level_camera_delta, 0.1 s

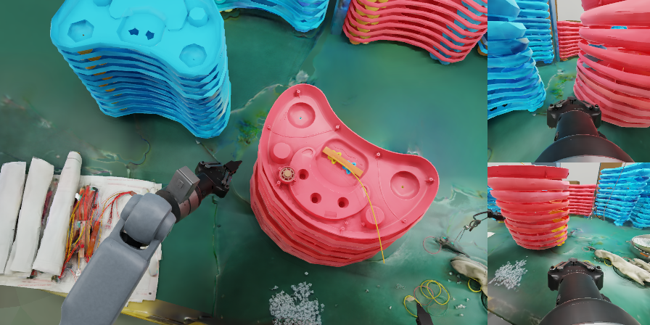R 371 1045 40, -2 57 82, 100 0 2, 0. L -10 1056 367, 59 57 58, 70 0 -71, 0. Camera 1139, 0 94 33, 100 0 0

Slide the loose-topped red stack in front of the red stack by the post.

R502515500500500500500 L515503512500501500500
